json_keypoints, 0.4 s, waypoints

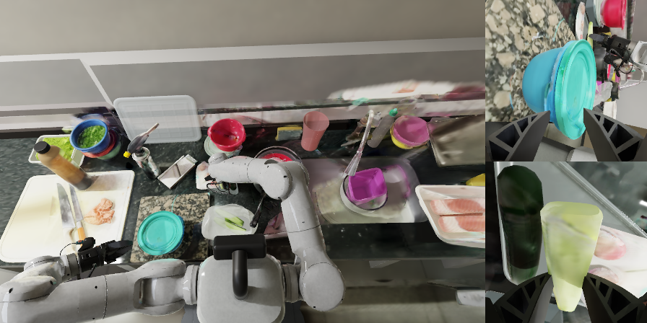R 513 95 48, 37 10 -92, -39 92 -5, 26. L 160 416 152, 44 -77 -46, 23 -40 89, 44. Camera -86 -5 1136, 52 -1 -85, -2 -100 0
{"right": {"points": [468.3, 82.6, 159.1, 521.4, 73.9, 49.4, 503.6, 115.7, 47.0]}, "left": {"points": [106.7, 508.1, 206.6, 167.3, 402.8, 180.4, 152.6, 428.3, 123.1]}}

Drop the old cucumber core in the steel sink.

{"right": {"points": [466.9, 81.9, 179.2, 514.5, 85.7, 68.7, 506.5, 104.0, 67.7]}, "left": {"points": [106.0, 507.0, 207.5, 166.7, 401.9, 180.5, 151.9, 428.1, 123.2]}}
